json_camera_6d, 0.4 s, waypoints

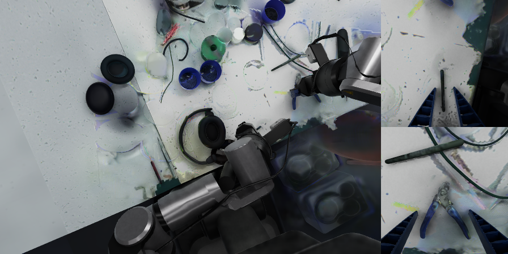R 357 -119 852, -8 -2 100, 96 -29 7, 87. L 195 26 843, 26 -26 93, 61 79 5, 29. Camera 843, 7 1 -100
{"right": {"position": [0.357, -0.119, 0.852], "rotation": [-0.283, -0.958, -0.037, 0.956, -0.285, 0.068], "gripper": 0.087}, "left": {"position": [0.195, 0.026, 0.843], "rotation": [0.752, -0.550, -0.364, 0.606, 0.794, 0.053], "gripper": 0.029}}

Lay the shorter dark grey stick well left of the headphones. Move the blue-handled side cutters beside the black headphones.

{"right": {"position": [0.358, -0.118, 0.857], "rotation": [-0.277, -0.960, -0.028, 0.958, -0.279, 0.068], "gripper": 0.046}, "left": {"position": [0.191, 0.024, 0.847], "rotation": [0.758, -0.547, -0.355, 0.603, 0.796, 0.060], "gripper": 0.000}}
